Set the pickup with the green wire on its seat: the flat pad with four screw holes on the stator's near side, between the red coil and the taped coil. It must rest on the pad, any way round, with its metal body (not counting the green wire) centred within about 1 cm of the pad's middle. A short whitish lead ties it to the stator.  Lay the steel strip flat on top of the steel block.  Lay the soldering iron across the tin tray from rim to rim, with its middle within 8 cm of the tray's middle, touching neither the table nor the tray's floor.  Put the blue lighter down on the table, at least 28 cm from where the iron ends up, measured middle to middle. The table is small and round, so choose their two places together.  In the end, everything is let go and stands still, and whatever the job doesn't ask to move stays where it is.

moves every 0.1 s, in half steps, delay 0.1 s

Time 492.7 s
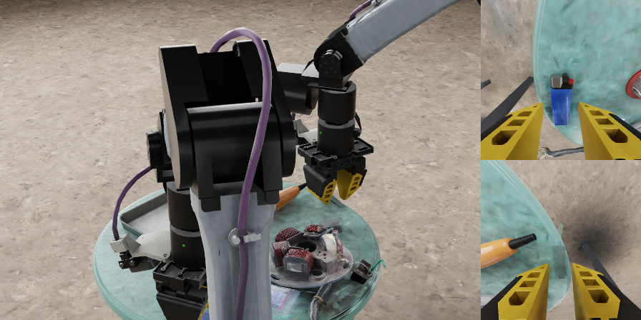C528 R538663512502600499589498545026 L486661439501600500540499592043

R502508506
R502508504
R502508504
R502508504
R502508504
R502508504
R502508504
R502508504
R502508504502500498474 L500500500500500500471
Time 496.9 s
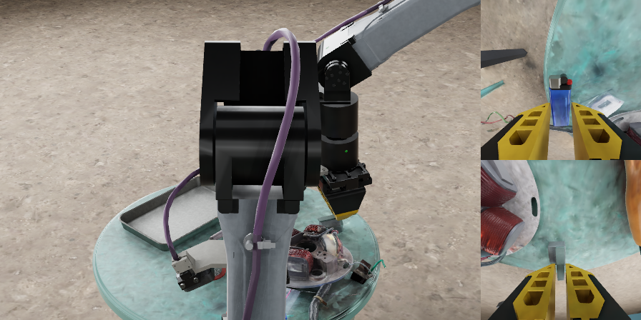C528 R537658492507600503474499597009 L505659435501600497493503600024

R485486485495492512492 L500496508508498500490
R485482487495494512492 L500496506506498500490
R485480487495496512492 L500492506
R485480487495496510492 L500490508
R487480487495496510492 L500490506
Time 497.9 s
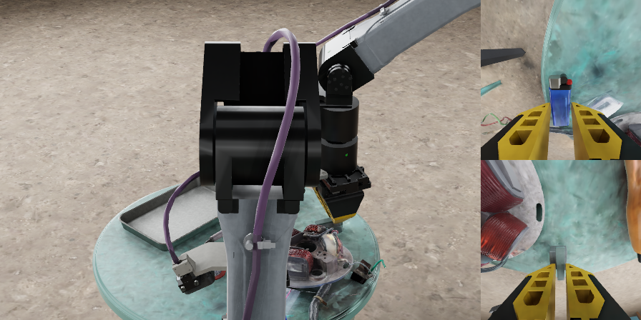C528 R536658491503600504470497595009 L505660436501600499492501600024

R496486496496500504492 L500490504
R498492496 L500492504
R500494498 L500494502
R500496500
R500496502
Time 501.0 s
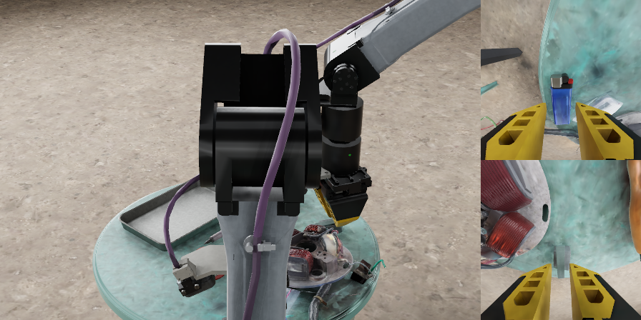C528 R536659490501600502469499595020 L505660436501600502492498600035

R483418511498492504505 L502400498
R473422518496482508505 L504380502
R483450519494478504500 L504396494
R479476521490470499506 L528430498492512500500
R469490524488464501506 L554458505490522501500
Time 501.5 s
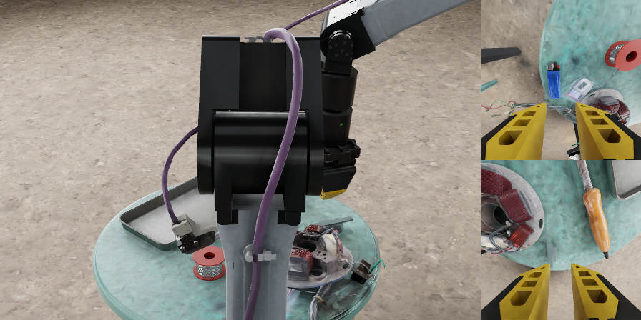C528 R530648493493600501463497593026 L505645439501600505492495600035

R465498522490464501500 L561472514490526501500
R465512522488464499506 L567494522490528501500
R463516518488462501506 L565510524488528501500
R455514519488462503500 L570514530490530501500
R469512512490472501500 L551508521492524502500
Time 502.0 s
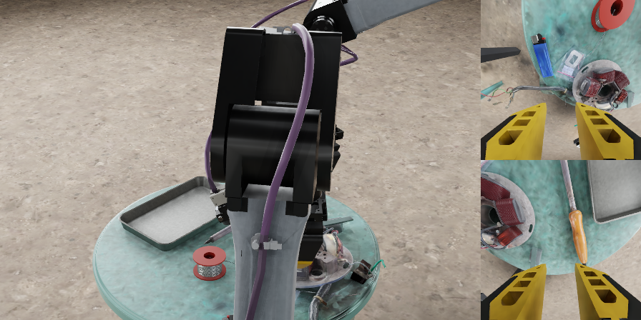C528 R522646500488599494446498584035 L518642444502600504507496600035

R467510512490470501507 L551508523494526502500
R463512512488468503507 L554508527494528502500
R457512517488468503500 L566510536494532502500
R473516512488474499500 L555512525492528502500
R490516499490482495500 L543510517492524502505
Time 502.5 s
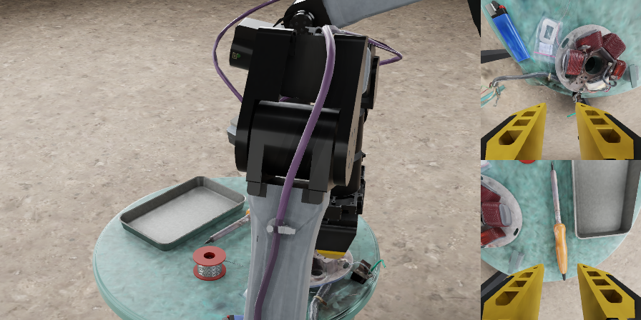C528 R513646505482598489433496574042 L531643452502600504523496597035

R505514490490488491500 L533508512492520504505
R507514486492492492500 L533508512492520502500
R507514488493496490500 L534510508492520502500
R507514490493498490500 L526510504492518504500
R507514490493498490500 L520510503492514504500
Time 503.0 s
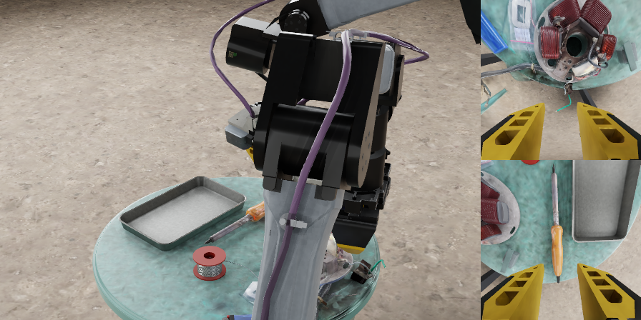C528 R512646505481597486428496570042 L538644456502600504532496595039

R507512490494500492500 L518508503492514502500
R506510492496500494500 L518508503492514502500
R502504496 L516510501492514504500
R500502498 L518510501492512502500
L514510497492510504500
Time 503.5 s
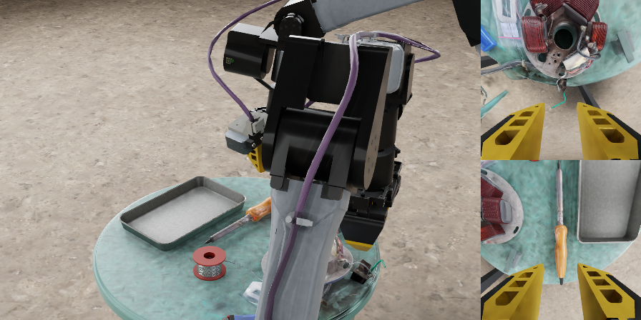C528 R513648505485598484428501569042 L541645458502600503537496593039

L508508496492508502500
L504508494492508502500
L502508494494508502500
L502508494494506502500
L502508494494506502500
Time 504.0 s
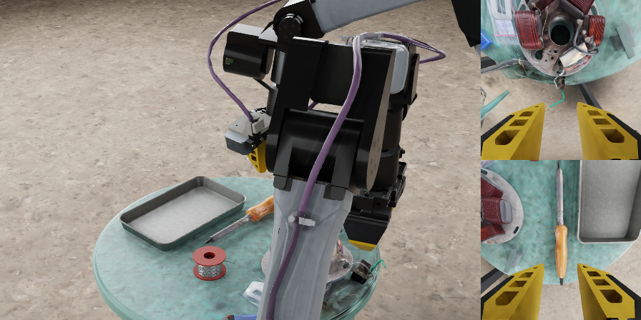C528 R513648505486598484428501569042 L542645458502600503538496592039

L502506496494506502500
L502504496496504502500
L502500496
hold
hold
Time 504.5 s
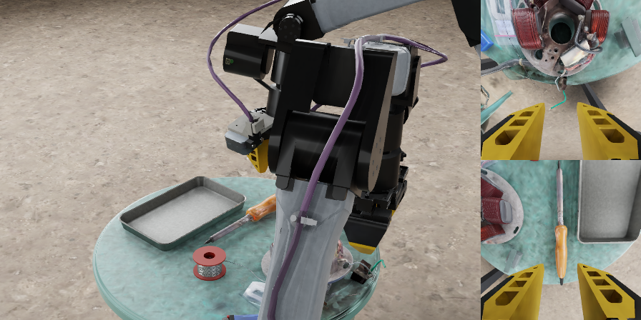C528 R513648505486598484428501569042 L542646458501600500541499591039

hold
hold
R500516502 L500500504500516500500
R500534502 L500502506500530500500
R500548502 L498506506500544500500
R502560500 L498510504500550500500
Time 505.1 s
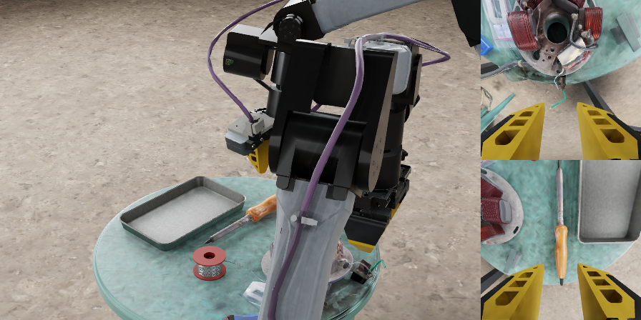C528 R513649505486598484428501569042 L543645458501600501548499588039

R498556502 L496526504500538500500
R496544502 L498540504500524500500
R494534504 L498550504500512500500
R496528504 L498552504
R498528502 L498546508
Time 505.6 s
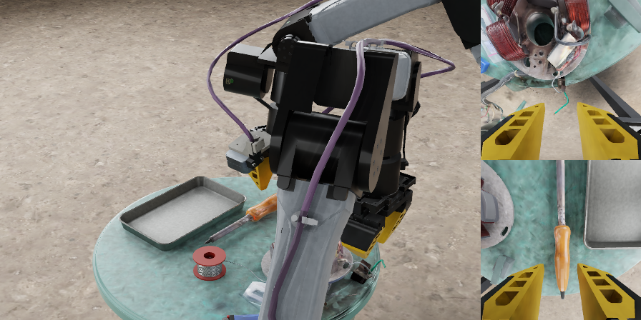C528 R514656504486598483428502569042 L542649458501600499564500577039

R500530502 L499540510
R500530500 L499536510
R500528500 L498536508
R500528500 L498538506
R502526500 L498538506
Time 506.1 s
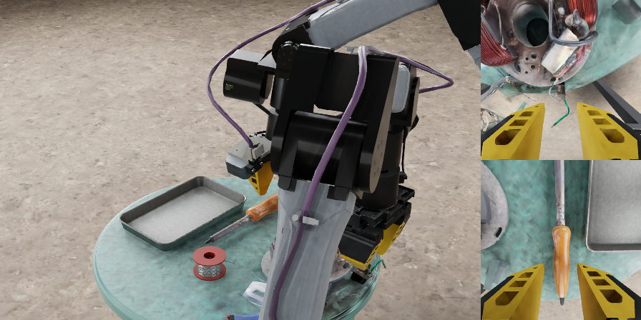C528 R514658504486598483428502569042 L543653458501600499565500576039

R502524500 L498532506
R502520500 L498526504
R502518500 L496520504
R502518500 L496518504
R504518500 L496516504
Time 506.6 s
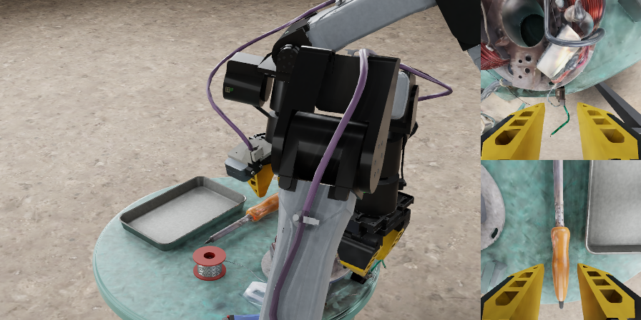C528 R513659505486598483428501569042 L543655458501600500565500576039

R502514500 L496516502
R500508500 L496514502
L498508502
L500504504
hold
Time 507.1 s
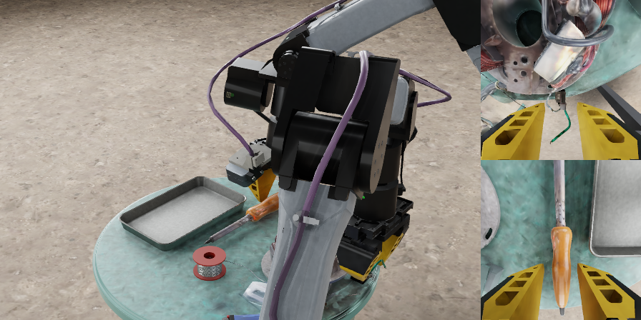C528 R514661504486598484428501569042 L543657458501600500565499576039

hold
hold
hold
R502500500500500500469 L500500498498500500460
R502500500500500500469 L500500498498500500460
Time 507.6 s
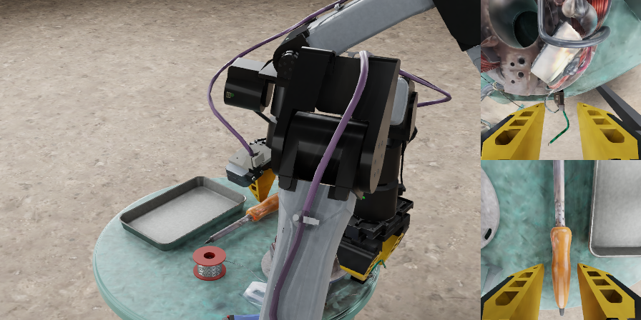C528 R514661504486598484428501569035 L543657459502600501565498576028

R500500500500500500484 L500500498498500500483
R500498500500500500490 L500500498498500500492
R500498500500500500489 L500500498498500500492
R500498502500500500489 L500500498498500500492
R500468502 L504498498
R500438500 L508496496
R500434500 L508496496
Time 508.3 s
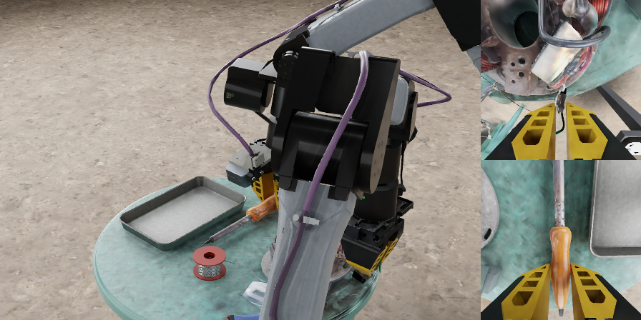C528 R514661504486598483428501569022 L543657458501600501565499576009

R484414505502500504490 L506486496
R472400506506500506490 L506478496
R476410505506500506490 L506478496
R459438508510500507490 L506464496
R451470509512500505490 L506452498
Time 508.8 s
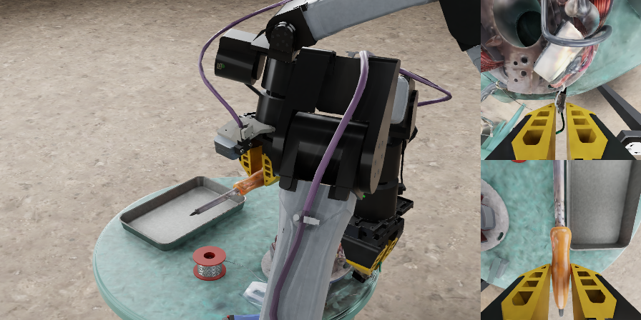C528 R508650506481597485428497569022 L543657458501600499565500576009

R437482510514500507490 L506446500
R427492512515502509490 L498444496
R421492515517502509490 L488446491500502498492
R419486519517504513490 L485446489
R417484519519504513490 L481446489502506494492
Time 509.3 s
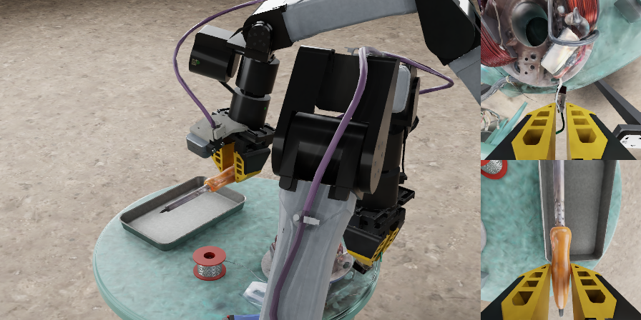C528 R495650508477597491427489568022 L542653457500600497565502576009

R427486518517504513490 L478446493504506494492
R431488516517504513490 L474446494506506492492
R445488513515504511490 L473448490506506492492
R461486510512504507490 L474450492506504496492
R471490508510502507490 L476452495506502494492
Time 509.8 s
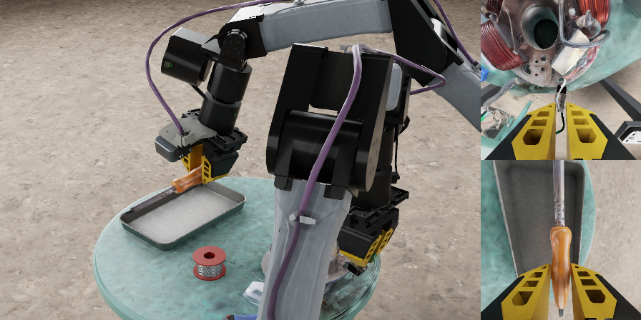C528 R483652511471596498428480567022 L540652456502600495569503573009

R480496507508502504490 L480454493506504494492
R484500505508502504490 L481454491506504494492
R484504505506502504490 L481452491506502494492
R482506505506502506490 L482452493508502494492
R480508505506502506490 L482452493508502494492
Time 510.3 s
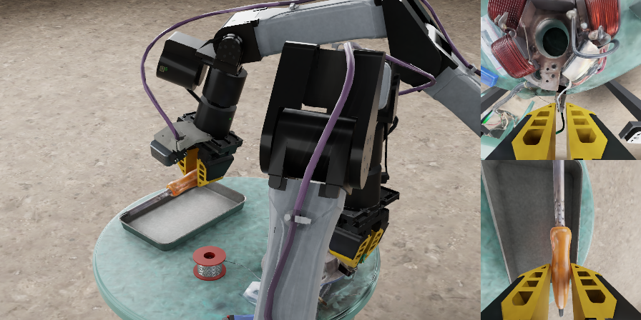C528 R482653511471596499428479567023 L537652455502600494570503571008

R480512505506502506490 L482454493508502494492
R482512503506502506490 L486454497508502494492
R484506503506502506490 L490454497508500494492
R484500503506502506490 L492456500508500494492
R484494505506502506490 L492456500508498496492
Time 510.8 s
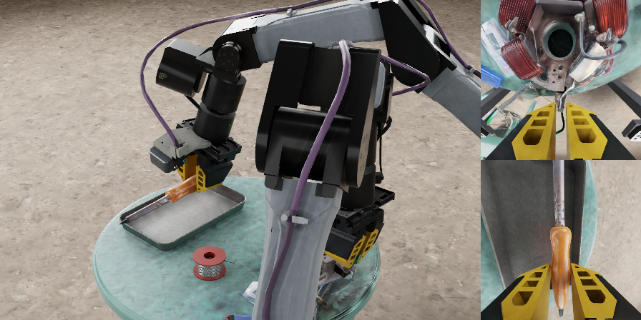C528 R482656511471596499428479567023 L535652454503600493572503570008

R484494503506502506490 L492456500508498496492
R486494503506502504490 L492456500508498496492
R490494501 L492458498508498496492
R492496502 L494470498506498498492
R494494504 L496486496
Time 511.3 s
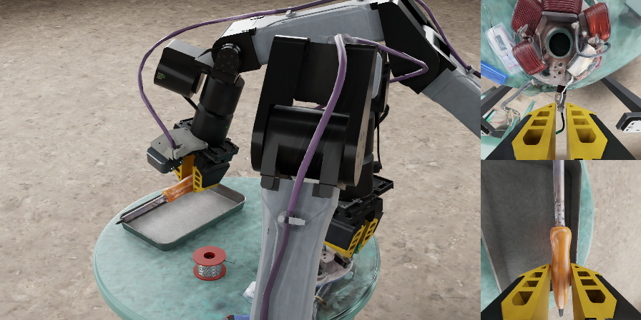C528 R480656511470595501429477566023 L535647455505600497571498570008

R496492504 L498502494
R494490504 L498508494
R496490502 L498506496
R496492502 L500504498
L500504500
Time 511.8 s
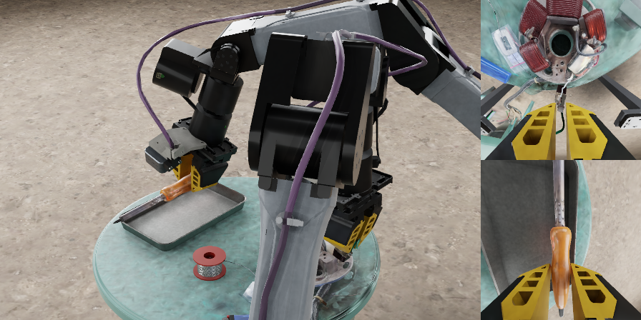C528 R480656512469595502430476567023 L534645454506600497571498570008

L500504500
L500504500
L500504500
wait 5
R504506502
R506512502
R506516502
R504520500
R506520500
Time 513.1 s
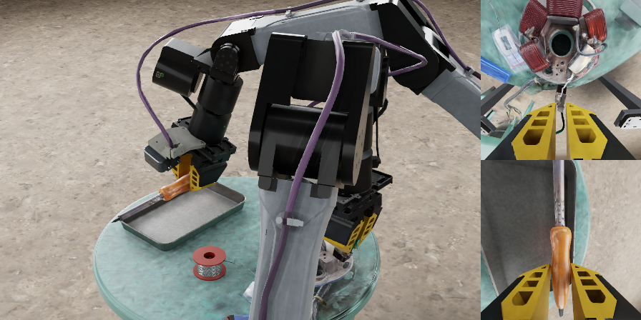C528 R479656512468595502430475567023 L534645454506600497571498570008

R506518500
R506518498500500498514
R506516498500500498513
R506514498498500498510
R510514501
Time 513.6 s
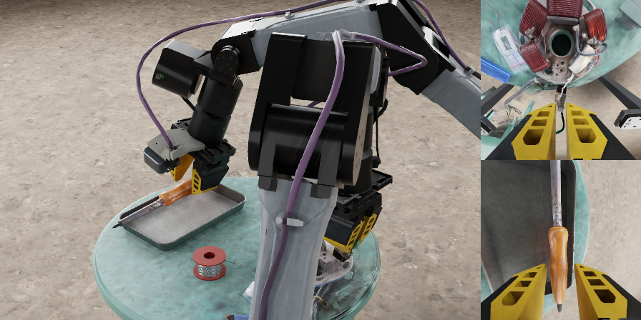C528 R479657512468595503430474567034 L534645454505600497571498570008

R510512499
R506510498
R512474497 L489502509498502502492
R520442497 L481500519
R524430497 L479498523496502504492
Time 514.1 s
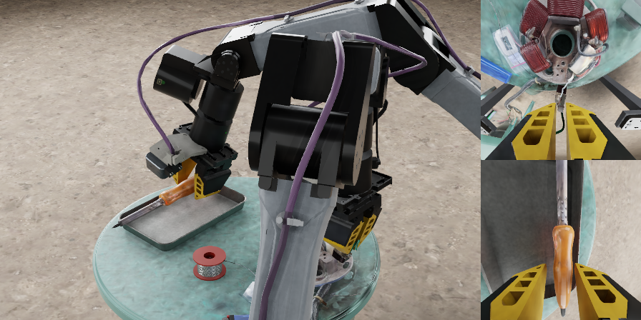C528 R480658512469595502430476567034 L534646454505600496571499570008

R542410504 L472490532
R557392513 L470486534500504504492
R563390518 L470486532
R563400522 L476494525
R559422518500496502500 L483498515
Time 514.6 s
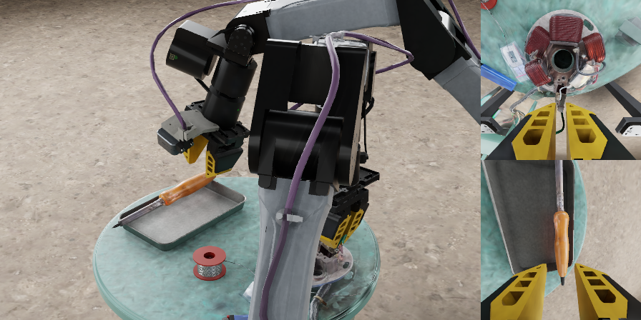C528 R485648514468595503431474568034 L530646458503600493572503570008

R558442509498494498500 L489498513
R550450505498492498500 L491498515
R540448504498492500500 L491500515
R536448502498492502500 L491500515
R534450500496494502500 L491500517
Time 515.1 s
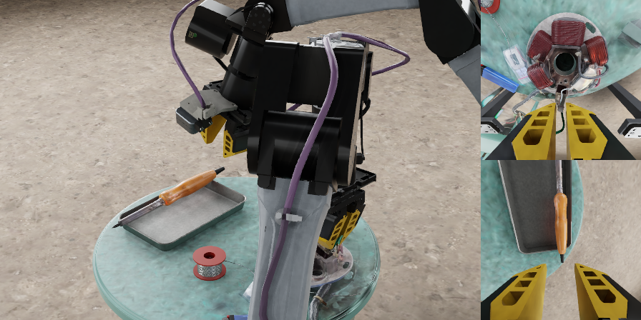C528 R492643518468595504431474568034 L529647458502600492572504569008

R534450498496494502500 L491500517
R530454498496494502500 L491500517
R526458494498494500500 L491504517
R523460491498494500500 L491510517
R521462491498494500500 L493508518
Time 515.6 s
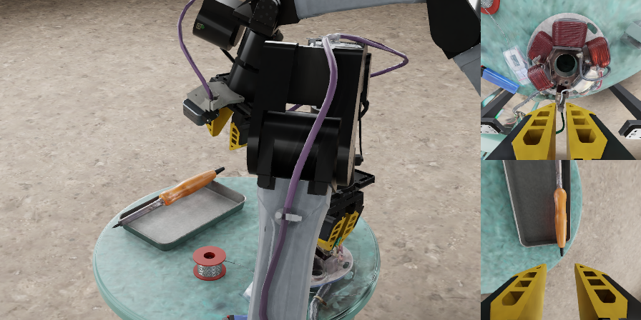C528 R494640520468595504431474568034 L529647458502600492572505569008

R521462491498494500500 L497508516
R519462491498494502500 L497506516
R516464493 L497506516506500500492
R510476497 L497506516
R506494498 L497506516506500498492
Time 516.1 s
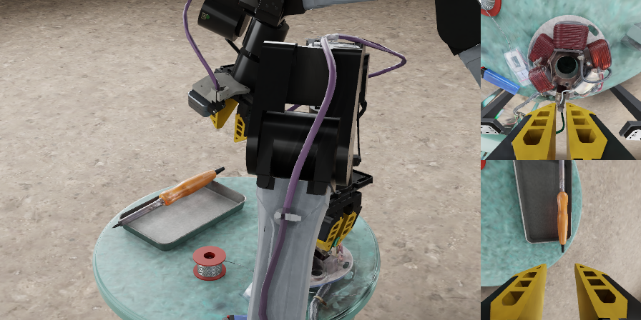C528 R496635519467594503430473567034 L528648459502600492572505569008

R504510498 L499506514
R502512498 L499504510
R500512500 L500504504
R498510500
R498510500
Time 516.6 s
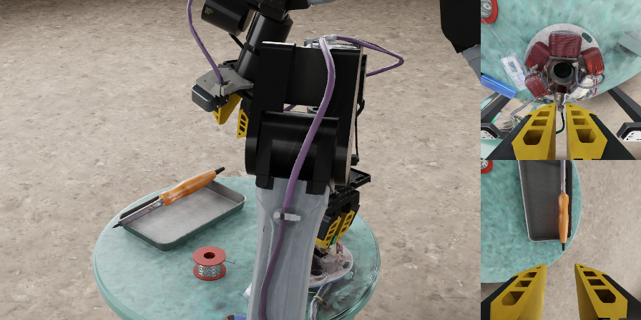C528 R497634518467594502430474566035 L528648461502600495572502569008

R498508500
R498508500
R498506502
R498506500
R498508500
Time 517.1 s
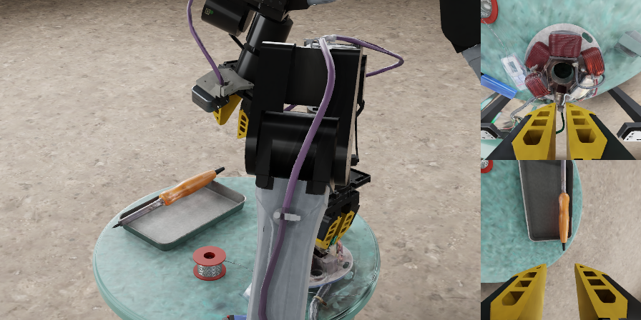C528 R497635518467594502430474566035 L528648461502600494572502569008

R498508500
R500508500
R500506500
R500506500
R498506500
R498506500
R500506500
R498504500
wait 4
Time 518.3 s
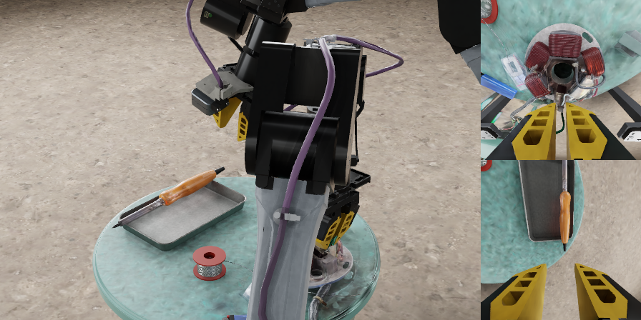C528 R497636518468595502429475566035 L528648461502600494573502569008

hold
L502500498500500500528
L502500498500500500528
L500498500500500500521
L502492504
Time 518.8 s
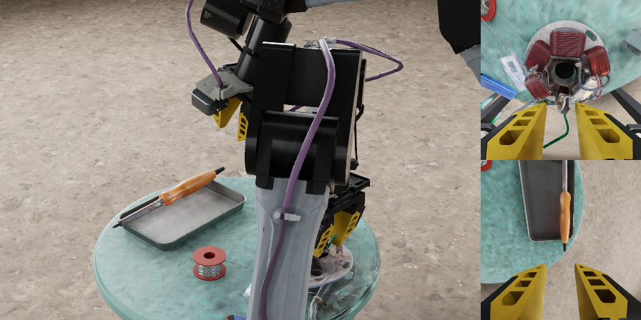C528 R497636518468595502429475566035 L528650460502600493573503569035

L502490504
L502492504
R500496502 L502458504508500498500
L502426504516500497500
L500396500522500495500
L499370490526500494500
L491364457522500495500
L482376427514500497500
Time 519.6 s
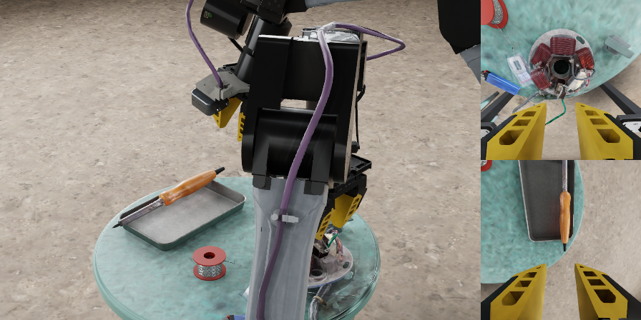C528 R497636518468595502429475566035 L528640461504600502572496569035

L484418429
L487458447
L494486472
L495496478
L495494480
